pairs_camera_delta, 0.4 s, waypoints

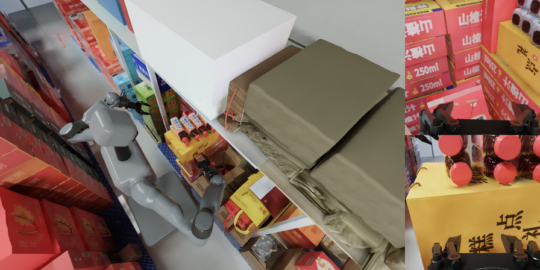R -34 154 1375, -44 -46 77, 88 -40 27, 62. L -424 -203 1510, 80 17 57, 21 81 -54, 89. Camera 1795, 0 -55 -84

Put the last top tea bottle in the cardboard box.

R: position x=-61 y=-84 z=-102 rotation rx=+10.3 ry=-2.8 rz=+4.2 grip=+1
